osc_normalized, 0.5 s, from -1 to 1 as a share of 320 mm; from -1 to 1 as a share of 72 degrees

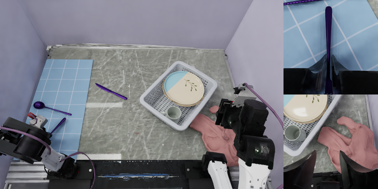R 157 -323 280, 82 -9 -57, -11 -99 -1, 46. L 163 434 40, 71 -39 -59, -48 -88 0, 7. Camera -171 7 961, 52 -2 -86, -1 -100 2

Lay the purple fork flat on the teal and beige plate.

[0.000, 0.000, 0.000, 0.000, 0.000, 0.000, -0.08, 0.048, -0.078, 0.037, -0.047, 0.017, 0.055, 1.00]
